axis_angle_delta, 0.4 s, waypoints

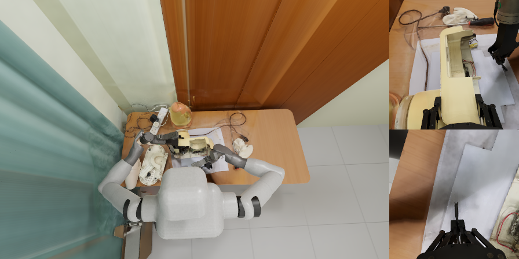R 254 -99 45, -11 23 -97, 90 43 0, 4. L 390 55 170, 6 -81 -59, -100 -8 0, 55. Camera 32 -19 1310, 37 -1 -93, -2 -100 0

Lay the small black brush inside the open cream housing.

right position: 3.5 9.8 0.0; rotation: 0.28 -0.76 -0.59 26.8; gripper: 0.0
left position: 0.0 0.0 0.0; rotation: -0.17 -0.70 -0.70 0.1; gripper: 4.6
